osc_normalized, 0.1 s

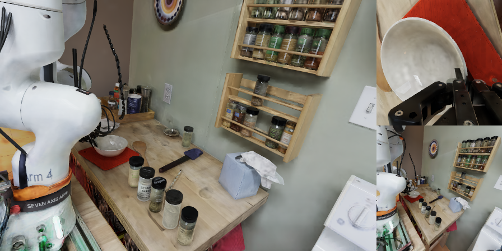R 234 270 48, 41 -19 -89, -81 38 -45, 7. Camera -99 -521 510, 70 62 -36, 70 -69 17

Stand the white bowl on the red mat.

[0.000, 0.000, 0.000, 0.000, 0.000, 0.000, 0.91]
